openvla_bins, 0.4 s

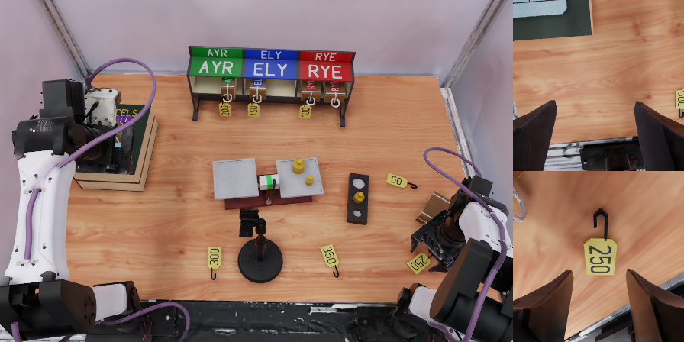R 401 204 955, 8 46 88, 57 71 -42, 53. L -303 -15 841, 7 0 100, 99 12 -6, 74. Camera 965, 0 -50 -86

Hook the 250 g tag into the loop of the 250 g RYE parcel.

126 134 132 126 126 130 148 128 128 128 128 128 128 206
